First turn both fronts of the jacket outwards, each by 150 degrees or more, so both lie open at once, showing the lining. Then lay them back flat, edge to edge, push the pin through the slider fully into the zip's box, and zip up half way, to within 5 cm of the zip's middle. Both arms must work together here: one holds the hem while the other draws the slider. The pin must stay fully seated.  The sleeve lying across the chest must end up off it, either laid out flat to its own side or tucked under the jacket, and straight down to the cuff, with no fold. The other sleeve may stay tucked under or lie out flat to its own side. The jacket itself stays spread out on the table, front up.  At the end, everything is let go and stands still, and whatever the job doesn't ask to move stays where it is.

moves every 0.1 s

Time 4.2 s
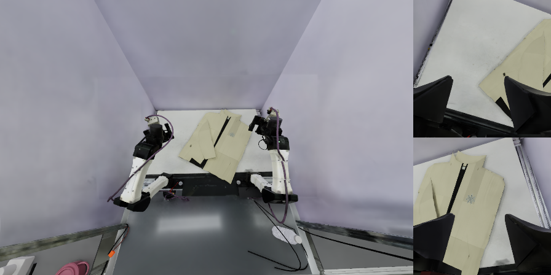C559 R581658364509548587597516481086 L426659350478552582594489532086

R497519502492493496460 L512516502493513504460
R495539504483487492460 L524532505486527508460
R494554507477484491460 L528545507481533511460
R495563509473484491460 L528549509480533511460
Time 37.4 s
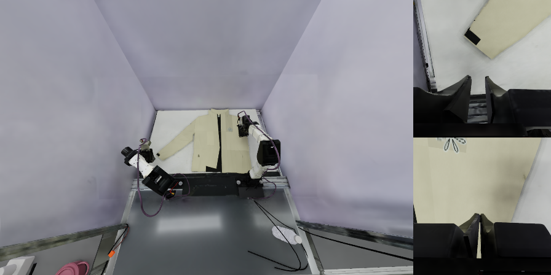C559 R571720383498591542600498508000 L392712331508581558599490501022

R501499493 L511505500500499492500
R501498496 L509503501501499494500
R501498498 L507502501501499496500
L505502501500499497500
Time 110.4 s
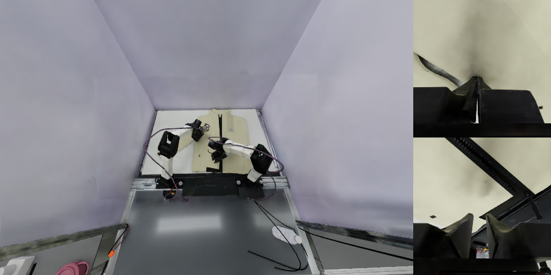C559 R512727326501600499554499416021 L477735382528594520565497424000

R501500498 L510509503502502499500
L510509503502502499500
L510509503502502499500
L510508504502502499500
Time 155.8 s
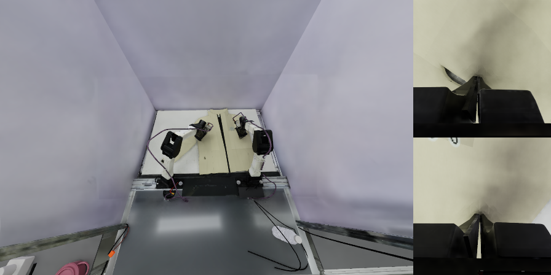C559 R576738388501596527595491529000 L482735385520593530573506432000

R499501515503502500500 L499507522505499500500
R499501515503501501500 L498506523505499500500
R499501514503501501500 L498506522505499499500
R500500513503501500500 L498505522505499499500
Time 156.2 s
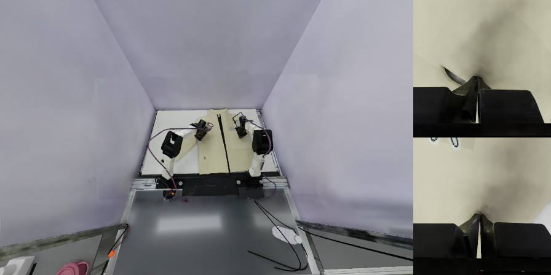C559 R576738389501596527595491529000 L482735385520594529573506432000

R500500513503502500500 L498505521506499499500
R500500513503502500500 L498504521506499499500
R500500500500500500500 L500500500500500500500
hold
L500499500
L499499500
L499498500
L499497500
L499496499
L499495499
L499495499
L499495499
L499495499
L499495499
L499495499
L499495499
L499495499
L499495499
L499495499
R501493495498500500500 L497489495498500501500
R501486491496500500500 L495482491497500502500
R501479492496500500500 L495475492497500502500
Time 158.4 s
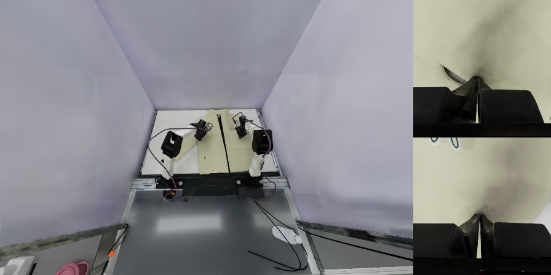C559 R576738389501596527595491529000 L481735384519594527573505431000

R501472493497501500500 L497467495
R499466492 L504460503504503499500
R496462491501503500500 L510455509509506496500
R491462478499505502530 L516455504517521495500
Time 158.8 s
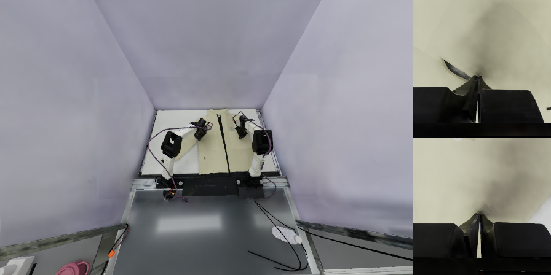C559 R575735386501597524595492529002 L481731383518595525571505430000

R486462466498508503530 L522451498525534494500
R481467450496509504525 L524453483527542494500
R479476436493510504500 L528458471527545494500
R478481430491510504500 L531465465525546494500
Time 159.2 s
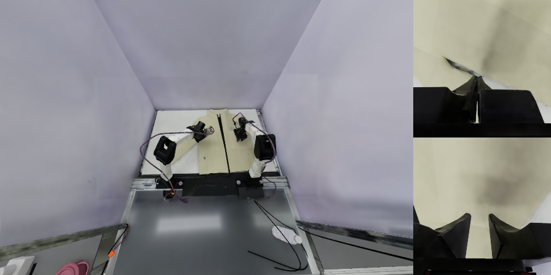C559 R570729374499598521597495524030 L482724376529590533544518412000

R478482430491510504500 L529471462523545495500
R478482430491511504500 L527473462522545495500
R478483429490511503500 L527473461522545494500
R479483429490511503500 L527473460522545494500
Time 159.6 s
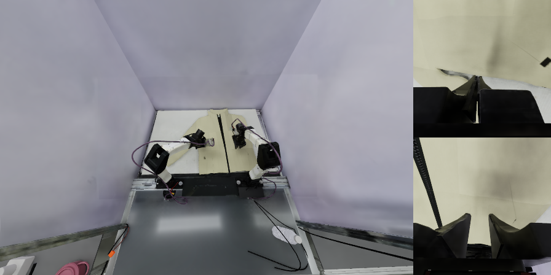C559 R563727355497599515598500518030 L486722362542585532506532405000

R479484429489511503500 L527473458521545494500
R481485428489512503500 L528474459522544493500
R481486427488513503500 L529475460522542493500
R481487427488513503500 L534476462522538492500
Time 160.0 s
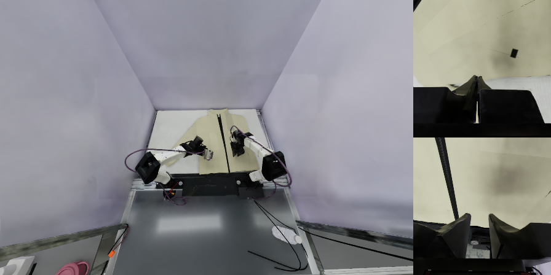C559 R555724336494599508599505512030 L490719349554580526471547417000

R481487428488513502500 L539477465522533490500
R483489435490512502500 L547479465522529489500
R485491441491511502500 L551482465522526488500
R489496452494509501500 L556484463522525488500
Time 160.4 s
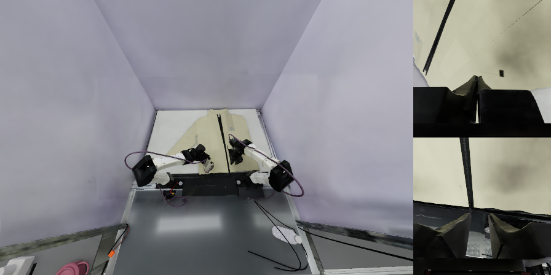C559 R548723319490599503599509507030 L500719336565574521451561437000

R492500461496506500500 L557485464522524487500
R495505468498504499500 L556489463522524488500
R497507474498504499500 L555494462521525490500
R498507478499504499500 L551496461519525491500
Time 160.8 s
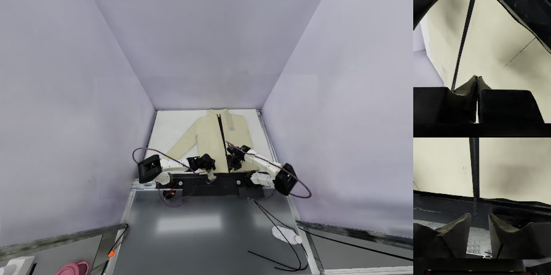C559 R546726309490600501599510507030 L515722323572567514441571463000

R498507481500504499500 L550496462518524491500
R499505483500502499500 L542499468514519491500
R501503485 L537502472510515492500
R502500490500501499500 L530502481506509493500
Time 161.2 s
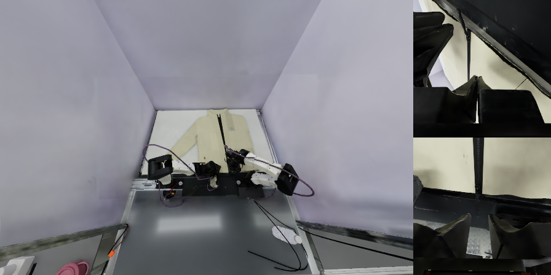C559 R544729304490599500599510509030 L524728314575566507436575483000

R504499493 L526502487503504493500
R504498495 L524499492501502493500
R505497496 L524498495501502492500
R504496497 L522500496500502494500
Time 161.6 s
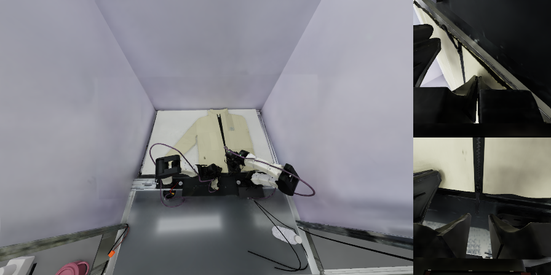C559 R544729303490599500599510509030 L527734312575566507435575485000

R504496498 L519505496500502496500
R505496498 L515504495
R505496498 L509503496
R505496497 L504503496
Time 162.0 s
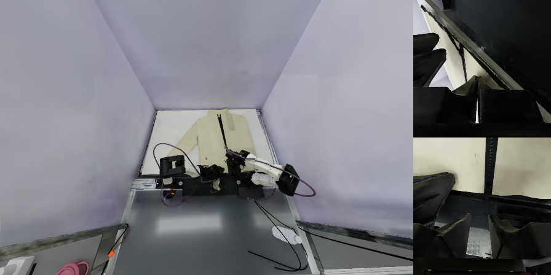C559 R544729303489599501599511508030 L531734311578563506438578487000

R505497497 L502503496
R505498497499500497500 L502503496
R504499499 L502503496
R502499501 L501503497
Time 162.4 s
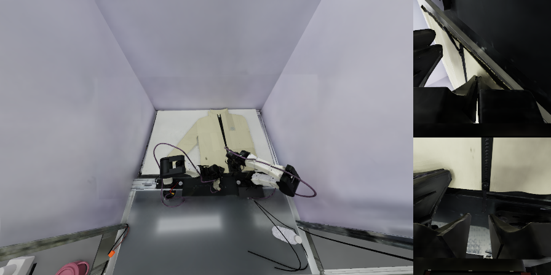C559 R546728302491600500599509507030 L532734311578563506438578487000

R500499502 L500503498
R498499502 L499503498
R498499502 L498503498
R498498502 L498503499
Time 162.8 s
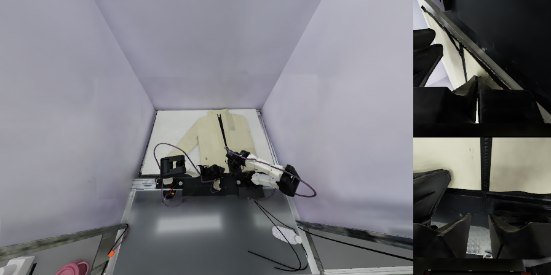C559 R546728302492600500599508507030 L532734311578563506438578488000

R497498502 L498503499
R497498502 L498503499
R498499501 L498503499
L498503499
